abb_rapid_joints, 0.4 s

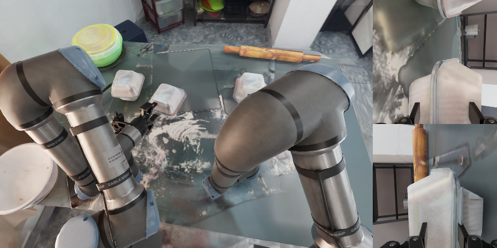R joints -47 -136 -131 61 46 108, 617 -152 82, 94 -8 -32, -32 2 -95, 40. L joints -56 -141 -151 83 48 -69, 514 249 72, 92 -19 -35, 34 -8 94, 63. Camera 65 -25 781, 49 15 -86, 19 -98 -6
T_ROB_R: MoveAbsJ [-47.4,-136.2,-131.0,61.0,46.1,108.5], vmax, fine, tool0;
T_ROB_R: g_MoveTo 40.0;
T_ROB_L: MoveAbsJ [-55.8,-141.2,-150.5,82.8,47.9,-69.3], vmax, fine, tool0;
T_ROB_L: g_MoveTo 63.3;

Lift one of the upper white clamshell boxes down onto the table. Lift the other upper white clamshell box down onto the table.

T_ROB_R: MoveAbsJ [-47.5,-135.6,-131.4,58.8,46.8,109.9], vmax, fine, tool0;
T_ROB_R: g_MoveTo 87.6;
T_ROB_L: MoveAbsJ [-56.7,-139.4,-150.8,79.7,49.4,-68.3], vmax, fine, tool0;
T_ROB_L: g_MoveTo 87.2;
